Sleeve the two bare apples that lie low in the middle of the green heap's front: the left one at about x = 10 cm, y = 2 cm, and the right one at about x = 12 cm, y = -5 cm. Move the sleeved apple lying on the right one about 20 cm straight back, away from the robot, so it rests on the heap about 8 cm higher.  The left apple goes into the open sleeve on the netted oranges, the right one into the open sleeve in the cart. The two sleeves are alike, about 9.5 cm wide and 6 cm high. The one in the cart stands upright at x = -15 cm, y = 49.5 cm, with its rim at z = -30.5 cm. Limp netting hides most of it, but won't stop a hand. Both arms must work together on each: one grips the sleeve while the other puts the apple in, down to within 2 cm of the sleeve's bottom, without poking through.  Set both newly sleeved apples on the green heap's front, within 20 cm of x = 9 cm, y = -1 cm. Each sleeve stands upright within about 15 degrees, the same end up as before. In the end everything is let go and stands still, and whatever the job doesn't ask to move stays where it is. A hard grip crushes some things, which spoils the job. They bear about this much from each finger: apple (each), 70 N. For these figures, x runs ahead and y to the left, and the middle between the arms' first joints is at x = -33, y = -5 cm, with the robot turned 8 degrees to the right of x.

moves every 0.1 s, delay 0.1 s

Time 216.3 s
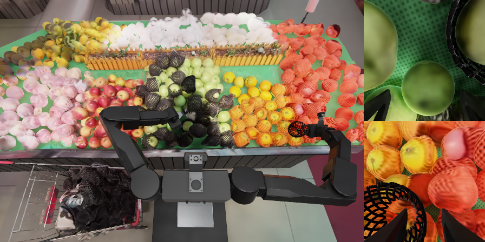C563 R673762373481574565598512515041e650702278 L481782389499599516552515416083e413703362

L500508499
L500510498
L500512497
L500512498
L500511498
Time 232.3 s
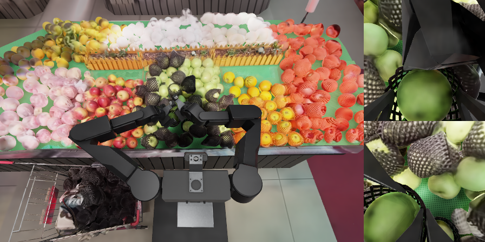C563 R487748390451577540568505574003e584718371 L482746381554579529549498413075e385696333

R501505501 L489464491504500498505
R502508502 L483460482504501497505
R501512503 L474464475504499499500
R500516503498500499500 L473465473503499499500
R500527506496499498500 L476465473504500498500
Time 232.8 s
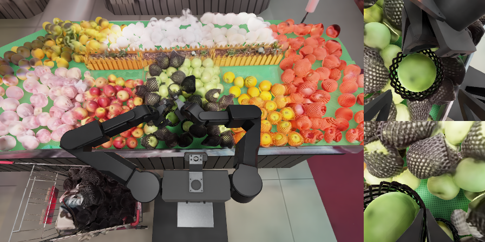C563 R487748392451577541568505573003e584718371 L475734374555579528548498412079e380693324

R500535508495498498500 L476468477504499499500
R502538509495499499500 L483476483503500499500
R504536507495500499500 L489481489504500498500
R505533505496501499500 L495489494
R504531503 L497492498503499499500
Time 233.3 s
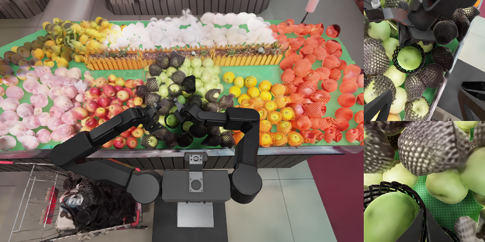C563 R486762395451579535566507575003e585726370 L467725365556578529548498412079e374694309

R505528501 L499493499
R506526501 L499494499
R508522501 L500494499
R508520501 L500493499
R507517500 L499495499
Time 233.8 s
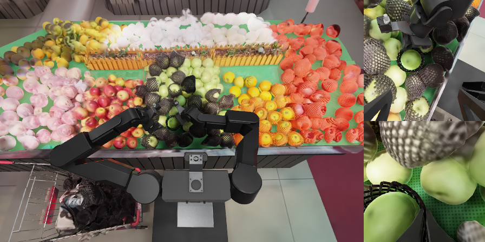C563 R487772396451580535566508575003e586732369 L467724365556578530548499412079e374694308

R505516500 L499497500
R504516499
R504516498
R504516497
R503516497e502513496
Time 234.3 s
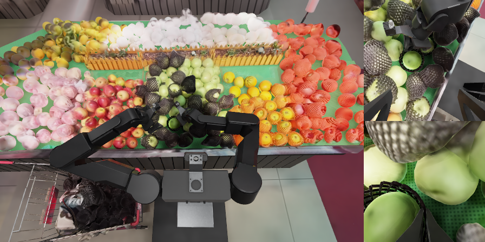C563 R488777397451579536566508574003e586735368 L467723364556577531548500412079e374694308

R502512496
R502509496
R501502498
R501501498
R501501498
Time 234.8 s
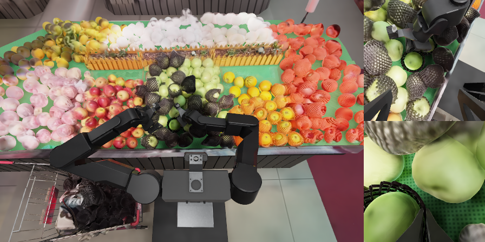C563 R489780396451580535566508574003e587737367 L467723364556577531548500412079e374694308

R501502498
R501501498
R501501498
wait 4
R500502500
R500503500
R501503501500500499514
R501502501500500499510
R501502501500500500506
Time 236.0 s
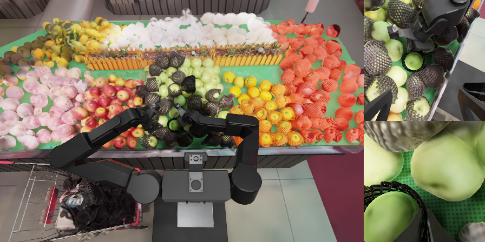C563 R489781396451580535567508574009e587738367 L467723364556577531548500412079e374694308

R501502501
R502498500
R502493499
R503488499
R503484498
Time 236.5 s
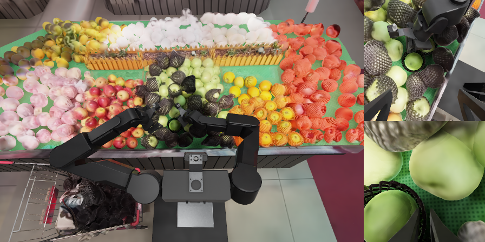C563 R490780396452581534567508574013e588737367 L467723364556577531548500412079e374694308

R503479498
R502477497
R504470494
R507464493
R512457490506500502540
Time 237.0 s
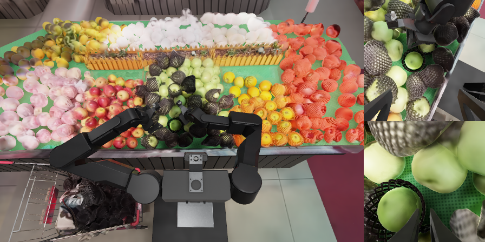C563 R492771395452581534567508573013e591733367 L467723364556577531548500412079e374694308

R516455487508501503540
R520455479509501504540
R522451479512502505525e523486491
R521455478511501504513e521486491
R518461478509500504500
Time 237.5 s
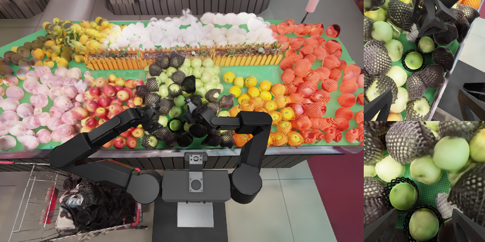C563 R503750390451573548572503569068e600724365 L467723364556577531548500412079e374694308

R512472485507499503500
R507479489506499502500
R503491494
R499495496
R499498498
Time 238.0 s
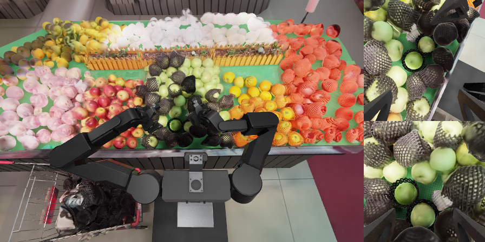C563 R508740385449567554573501568069e605720362 L467723364556577531548500412079e374694308

R500499498
R499499498
R499499498
R499498499
hold
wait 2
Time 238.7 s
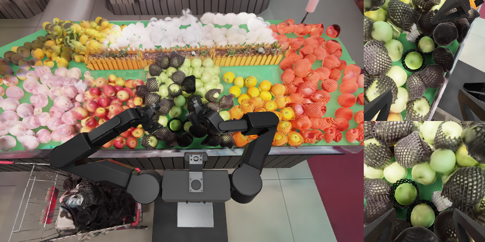C563 R508740385449567554573500569069e605720362 L467723364556577531548500412079e374694308

hold
hold
hold
hold
hold
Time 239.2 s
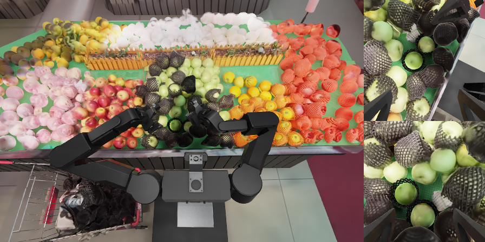C563 R508740385449567554573500569069e605720362 L467723364556577531548500412079e374694308

hold
hold
hold
hold
hold
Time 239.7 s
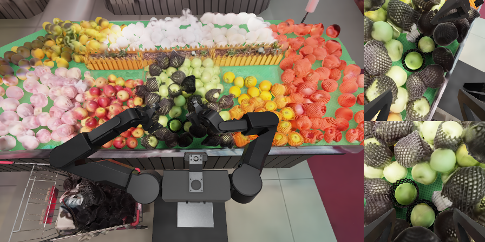C563 R508740385449567554573500569069e605720362 L467723364556577531548500412079e374694308

done
